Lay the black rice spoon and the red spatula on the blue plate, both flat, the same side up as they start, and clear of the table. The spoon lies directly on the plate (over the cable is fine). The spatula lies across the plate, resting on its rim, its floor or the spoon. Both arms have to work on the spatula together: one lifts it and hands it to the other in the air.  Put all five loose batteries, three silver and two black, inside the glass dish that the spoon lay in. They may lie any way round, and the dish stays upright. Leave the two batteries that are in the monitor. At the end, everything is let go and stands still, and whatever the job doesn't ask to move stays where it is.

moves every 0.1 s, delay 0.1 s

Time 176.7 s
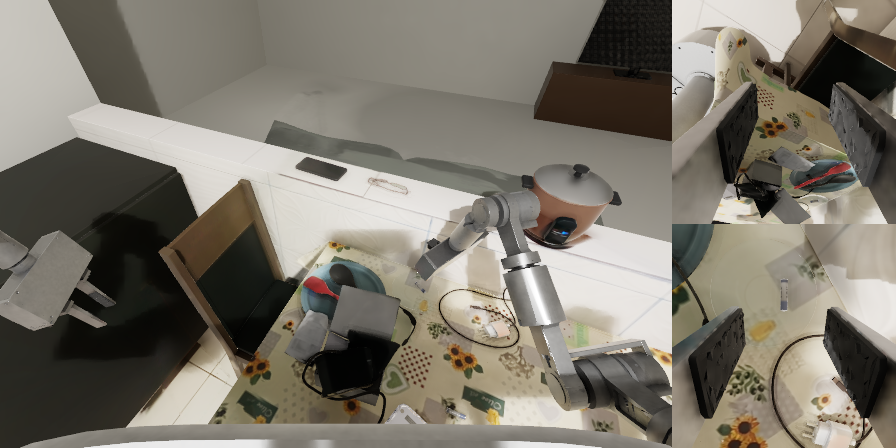C543 R566673391495594534584486553044e597636301 L374654347529596504488500599042e337621283 E500543

hold
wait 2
R500508485498497498500e502506494
R499529446492490493500e509519477
R499551398484481489500e517532458
R502558365479474487500e521537444
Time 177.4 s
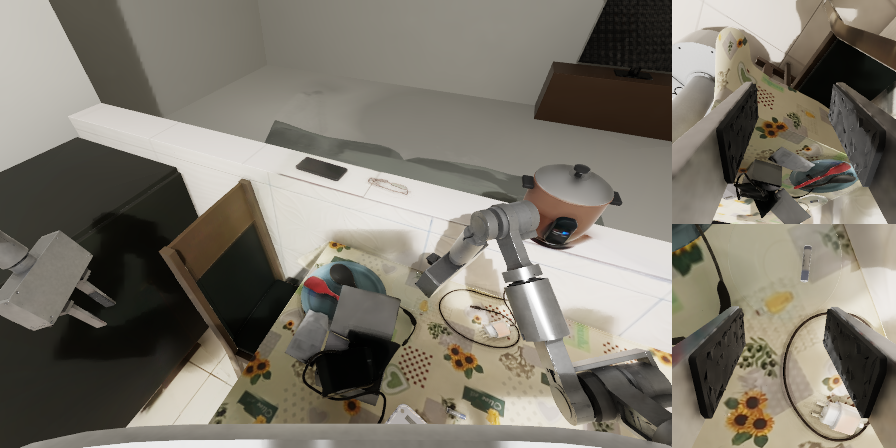C543 R566685369500598522574486566044e600641293 L374654347529596504488500599042e337621283 E500543

R507552353477472487500e522534439
R510538364479475489500e520526444
R509521412486484493500e513515463
R505508465494494497500e505505485
R501501494
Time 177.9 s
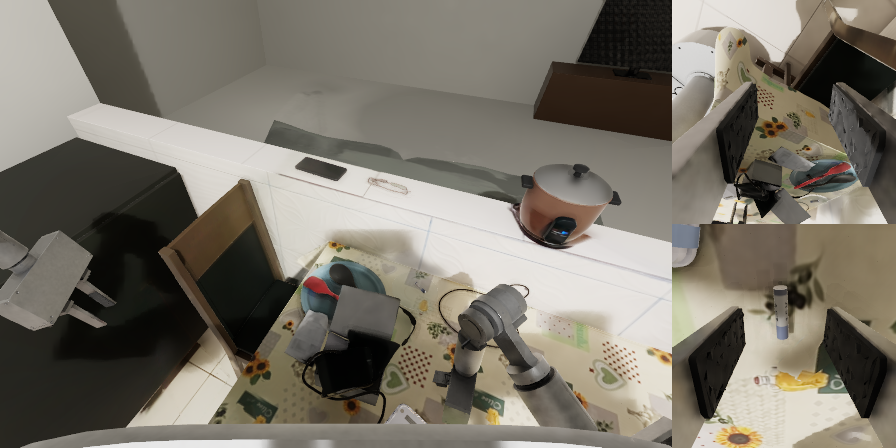C543 R568702314513599494544500590044e608654271 L374654348529596504488500599042e337621283 E500543

hold
hold
hold
R501506500500499500489
R503512500500497500489
R504513500
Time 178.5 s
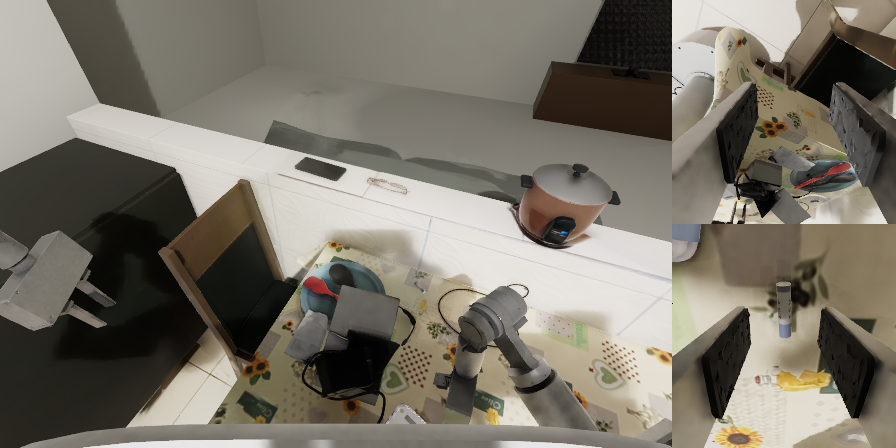C543 R570703316513599494542500591035e610653271 L376653349529596504488500599042e338620285 E500543

R503511500500498500500
R502511500
R502513500
R502512499
R501506499500500500466
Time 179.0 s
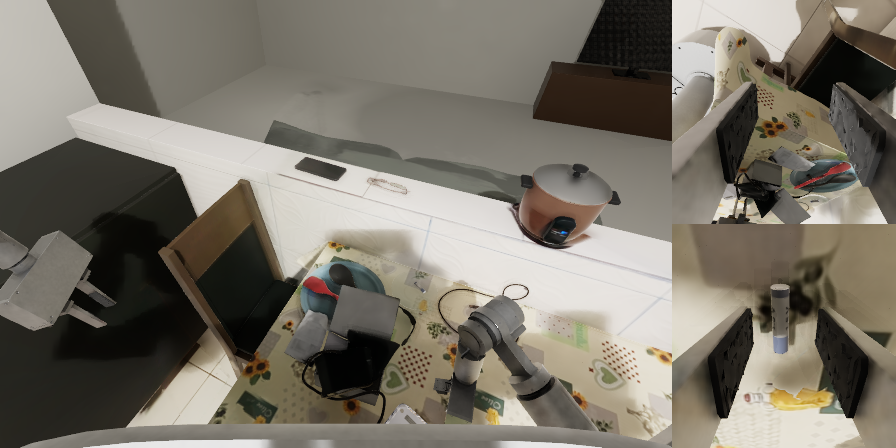C543 R571709316513599495540500591035e612654269 L376653349529596504488500599042e338620285 E500543

R500501500500500500466
R500500500500500500485
R500500500500500500492
R500500500500500500492
R500500500500500500492
R500489500
R500477500
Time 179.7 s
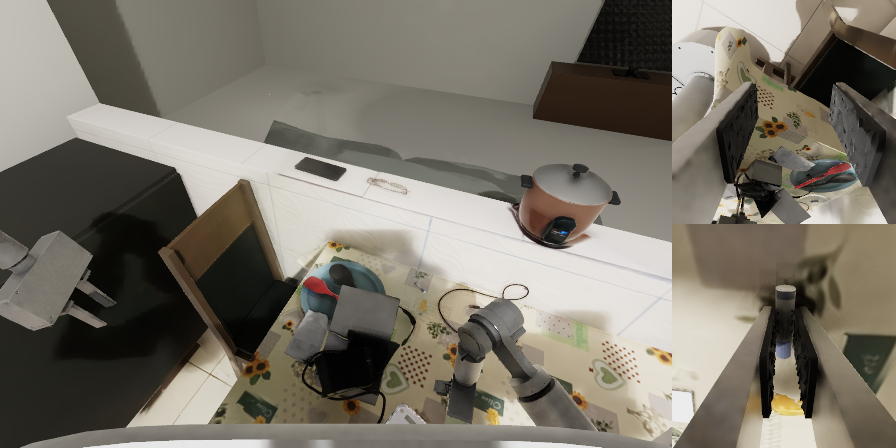C543 R572709315514599494540500591009e612654270 L376653349529596504488500599042e338620285 E500543

R498469501
R497465502
R496467502
R496470502
R498483501
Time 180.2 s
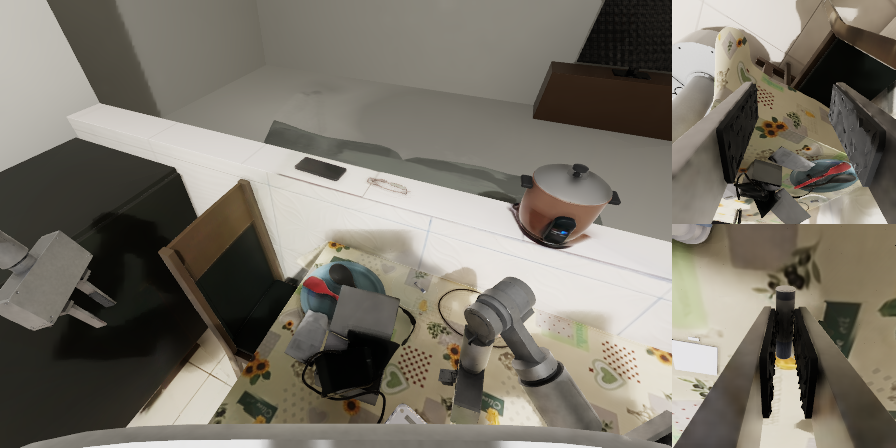C543 R571692316514599494540500592009e610652275 L376653349529596504488500599042e338620285 E500543

R499496501
hold
hold
R498500507501501501492e499499502
R494501525503505503492e495497507
R489503547505510506492e490494513
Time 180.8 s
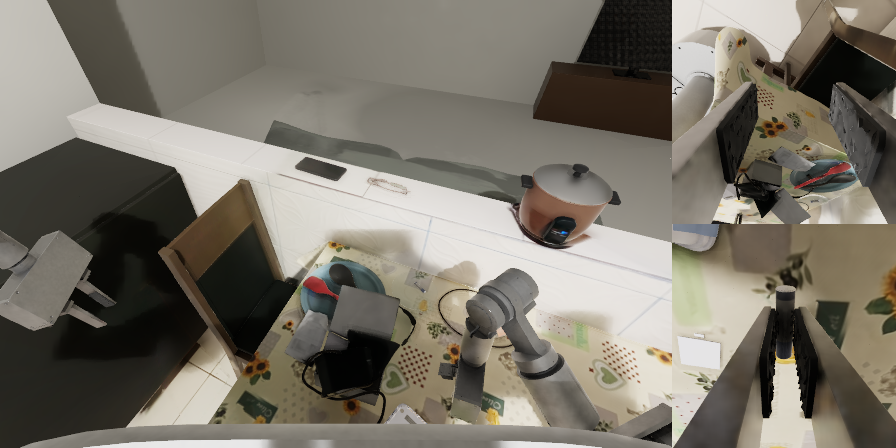C543 R570691320511599496543499590009e607650280 L376653349529596504488500599042e338620285 E500543

R485503567507513509492e486491519
R486502580509515510492e483488523
R488502588510517511492e481486526
R491502587509517511492e480484526
R493503582508516510492e479482526
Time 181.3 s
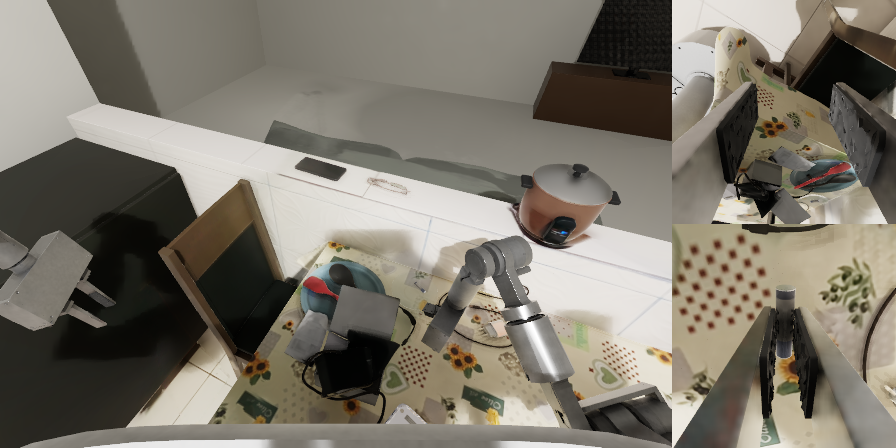C543 R564693363494599511568496574009e599644290 L376653349529596504488500599042e338620285 E500543

R493504576508515509492e480481525
R493504562507513508492e483483521
R493505549505510507492e486485517
R495504534503506505492e489488513
R496502520502503503492e493492508
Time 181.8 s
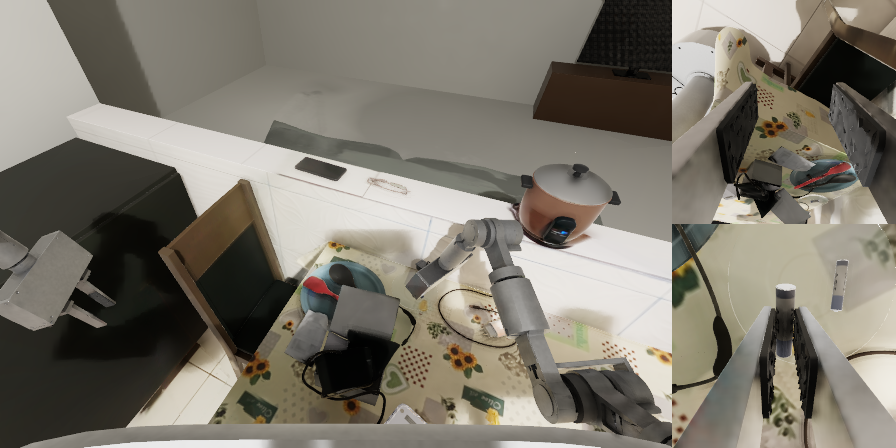C543 R561695394484596524582500557009e592637300 L376653349529596504488500599042e338620285 E500543

R498500507e498497503
hold
hold
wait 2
R497505502
R495510503
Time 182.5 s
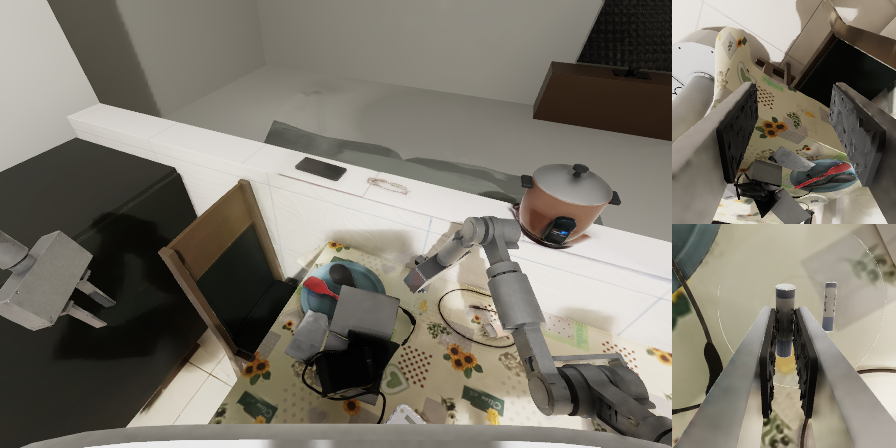C543 R561696396483595525583500556009e590635302 L376653349529596504488500599042e338620285 E500543

R494512503
R494512504
R494510503
R496510502
R498512502
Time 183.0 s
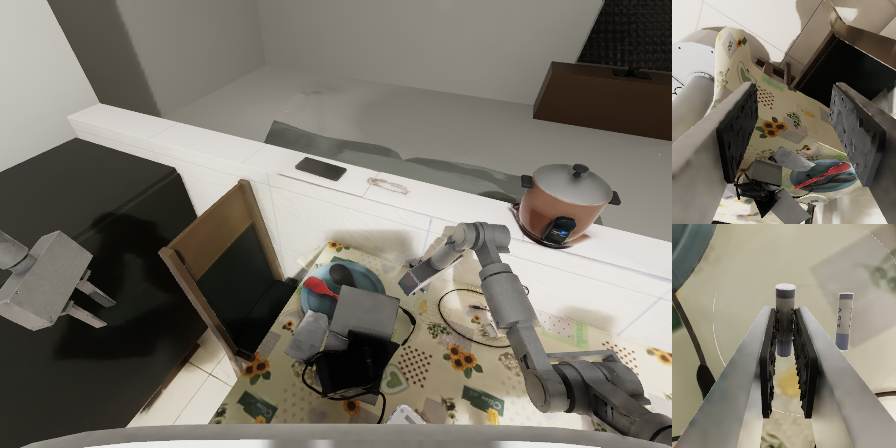C543 R558702398483595525583500556009e589634302 L376653349529596504488500599042e338620285 E500543

R498514502
R499510501
R499503500500500500514
R500500500500500500512
hold
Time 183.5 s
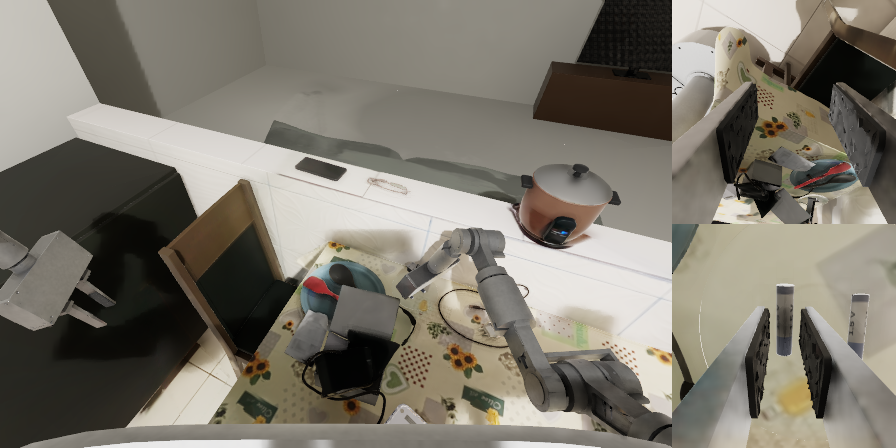C543 R557706398483595525583500555021e588634303 L376653349529596504488500599042e338620285 E500543

hold
hold
hold
R500485499
R500469499
R503460496500500500504
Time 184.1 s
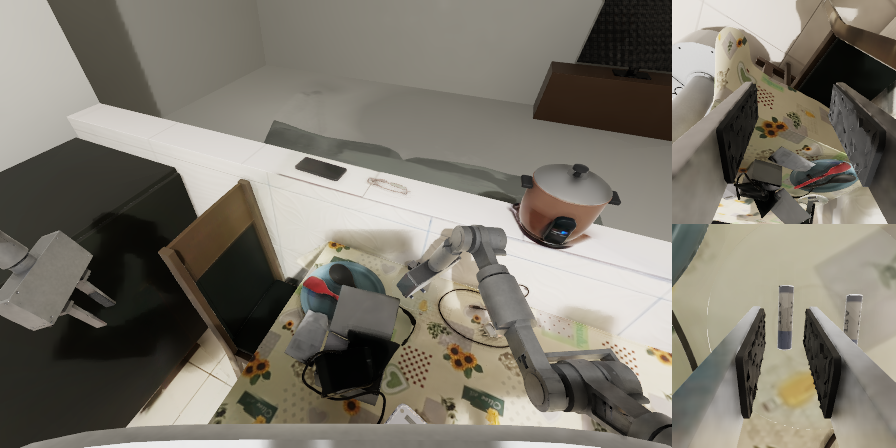C543 R558700398483595525583500556021e589634303 L376653349529596504488500599042e338620285 E500543

R506456492
R508455489500500500507
R510455487500500500505
R510456486500500500507
R510457486500500500506
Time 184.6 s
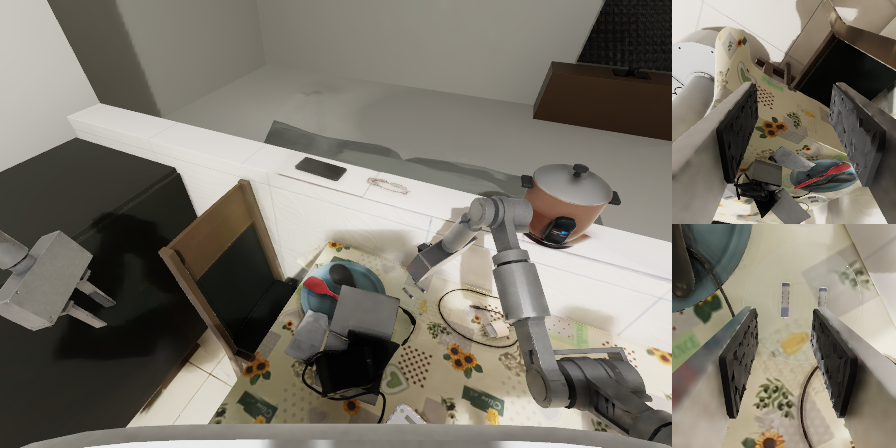C543 R561676392483595525583500556033e590633304 L376653349529596504488500599042e338620285 E500543

R510455486500500500507
R510454487500501500506
R509457487500501500507
R509460488501500500505
R505478494
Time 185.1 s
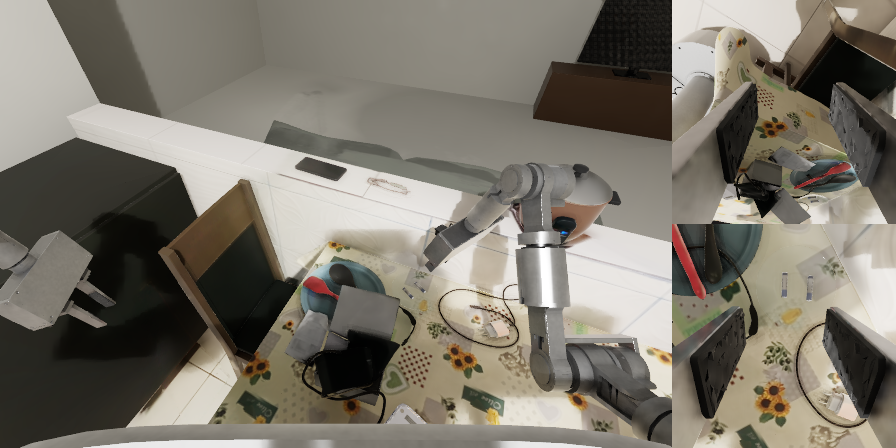C543 R566653384484595525583500556045e592629308 L376653349529596504488500599042e338620285 E500543

R501495499
hold
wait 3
R498501499500498499500e501500500
R492502495502491498500e503503498
R484503488504482496500e505507495
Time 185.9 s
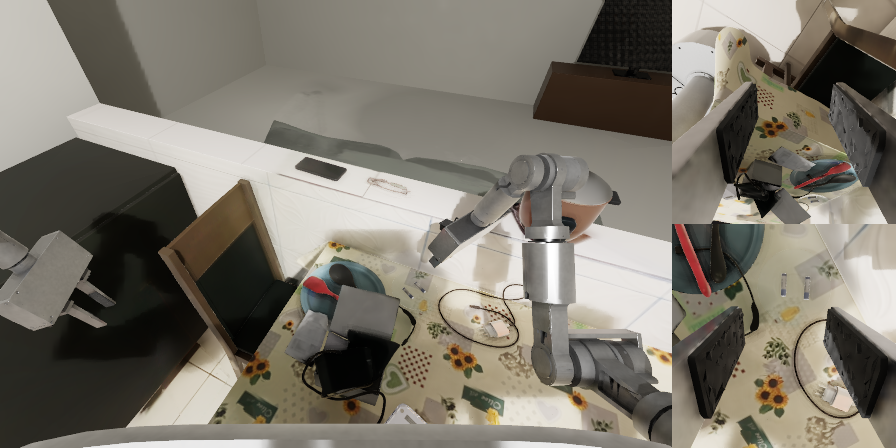C543 R565651383483595526580498561045e593629309 L376653349529596504488500599042e338620285 E500543

R477507479505475494500e508509492
R470512469505467492500e511512489
R465518458505460491500e513514487
R463525445504455491500e515516485
R464531433502451491500e516516483
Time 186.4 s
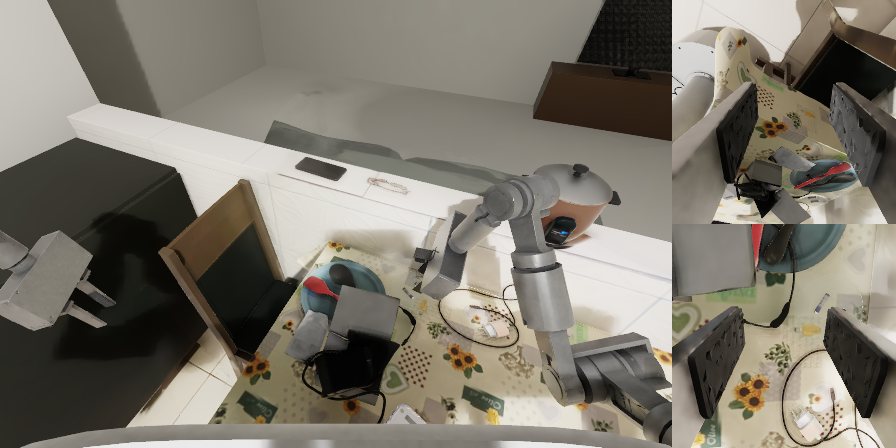C543 R548659365481595523523482596045e599635303 L376653349529596504488500599042e338620285 E500543

R468537418500447490500e518516482
R476539408498446491500e519515482
R485540398495445493500e520514481
R497539393492447494500e520513480
R508535393491450495500e519512481
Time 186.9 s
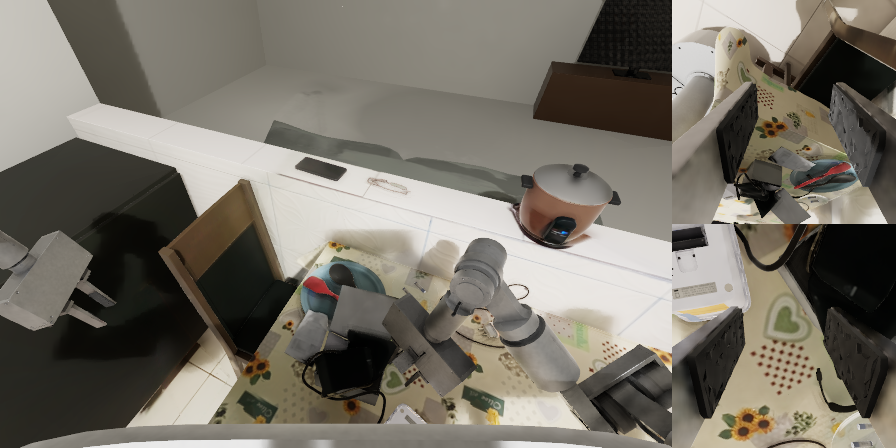C543 R534680313484599497428490568045e606643292 L374654347529596504488500599042e337621283 E500543

R517528399489454497500e518510483
R522520412489461498500e516508485
R523514426490468499500e513506488
R520509445491477500500e510504491
R513504470495487500500e506502495
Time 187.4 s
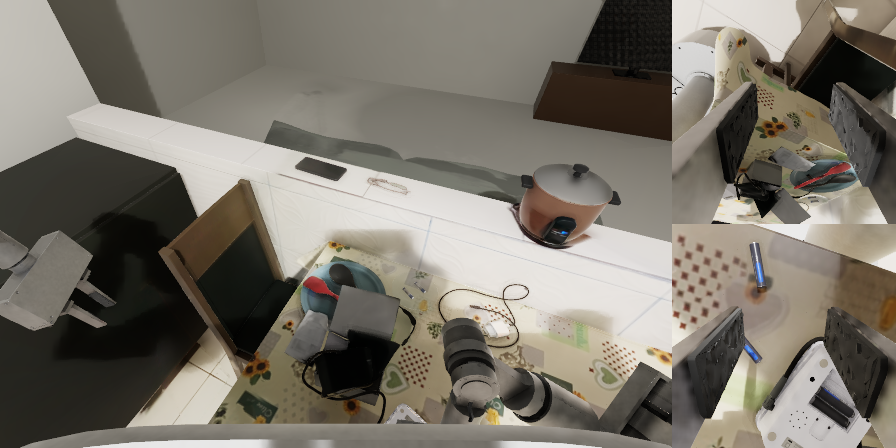C543 R544690269497596472400500508045e613647285 L374654347529596504488500599042e337621283 E500543

R505501489498495500500e501501499
R500500498
hold
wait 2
R501506498500500500496
R501512496500499500500
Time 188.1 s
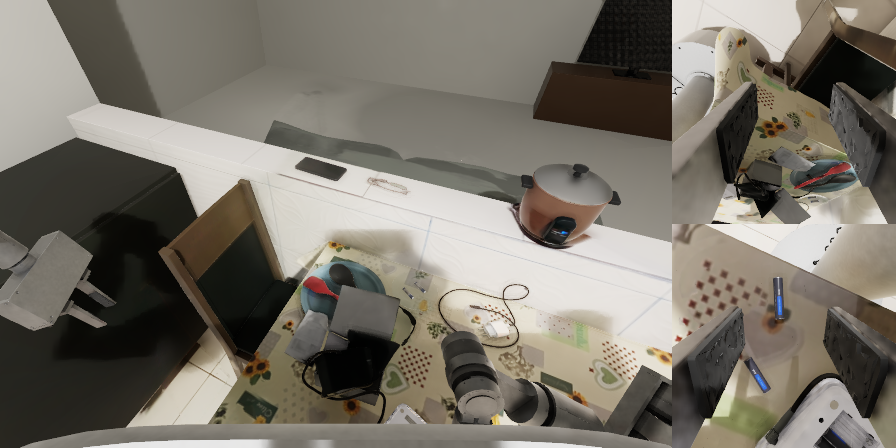C543 R545691266498595470400499503043e615648283 L374654347529596504488500599042e337621283 E500543

R502514495e500509482
R501511496e497510479
R501511495500499499493
R501512496500499499493
R501513496
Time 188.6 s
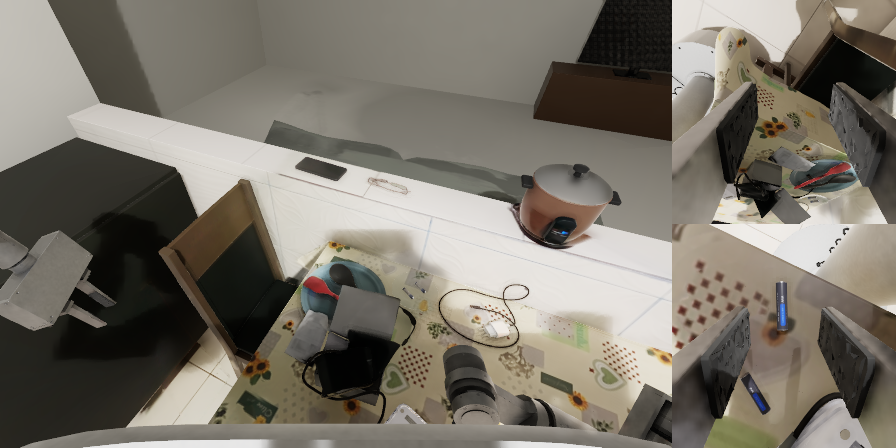C543 R545697263500596470400500501037e616651276 L374654347529596504488500599042e337621283 E500543

R501513496500499500500e500508479
R501512496e498510476
R501513494
R501513495500499500500
R501513496
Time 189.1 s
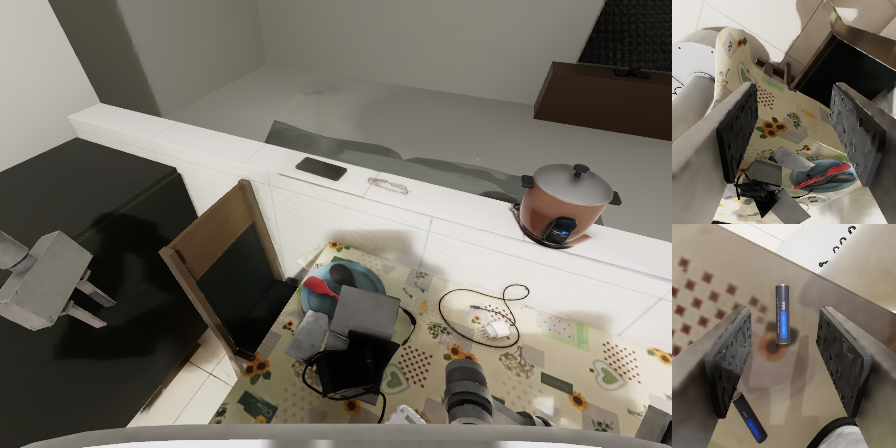C543 R546704261500596470400500500036e616654268 L374654347529596504488500599042e337621283 E500543

R500511497e498506482
R500512497e497507479
R501513496
R500509498
R500503499500500500464
